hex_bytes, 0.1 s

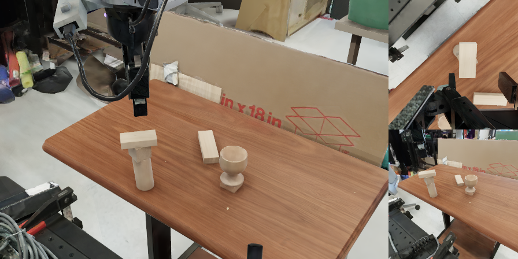R -89 381 625, -1 100 -1, -19 1 98, 58. Camera 550, 0 57 82, 100 0 0

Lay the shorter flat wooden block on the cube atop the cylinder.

7FF80280B80080080056F
